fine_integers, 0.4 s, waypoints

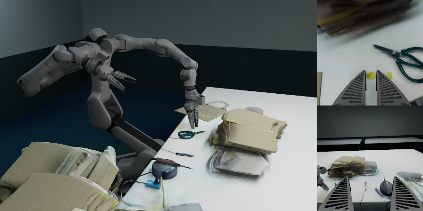R 352 -334 385, 93 0 -38, -1 -100 -3, 119. L 607 89 17, 16 -6 -98, -38 -93 0, 29. Camera 997 -1668 808, -32 88 -34, 94 34 0
35245,-33437,38468,-25896,341,-17425,11909,60721,8880,1663,30416,-5935,2701,2851

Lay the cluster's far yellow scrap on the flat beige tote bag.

35245,-33437,38468,-25896,341,-17425,11909,60651,8676,1633,30387,-5981,2726,1476
